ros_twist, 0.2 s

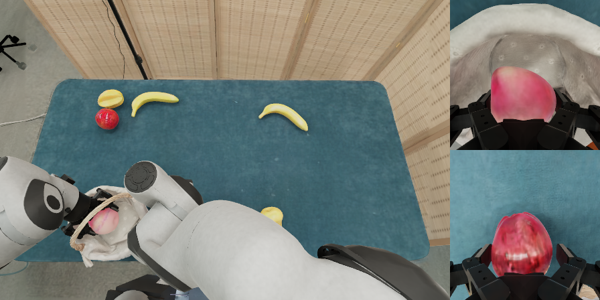R 337 191 49, -1 -1 -100, -100 -7 1, 85. L 256 368 99, -15 -29 -94, 88 -47 0, 73. Camera 238 12 851, 36 4 -93, 14 -99 1

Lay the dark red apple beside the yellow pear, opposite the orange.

right_twist: {linear: {x: -0.001, y: -0.001, z: -0.033}, angular: {x: 0.00, y: 0.00, z: 0.00}}
right_gripper: {position: 0.085}
left_twist: {linear: {x: -0.005, y: -0.012, z: -0.061}, angular: {x: 0.00, y: 0.00, z: 0.00}}
left_gripper: {position: 0.033}
